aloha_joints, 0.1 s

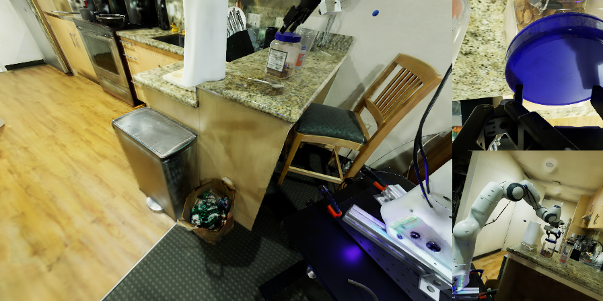R joints -29 17 25 -98 8 141 -29, 752 -41 181, 50 16 -85, -30 95 1, 74. Camera 22 617 310, 65 -36 -67, -43 -90 7
[-0.500, 0.292, 0.443, -1.703, 0.137, 2.463, -0.499, 0.84]

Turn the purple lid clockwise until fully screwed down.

[-0.393, 0.245, 0.348, -1.767, -0.037, 2.505, -0.091, 0.84]
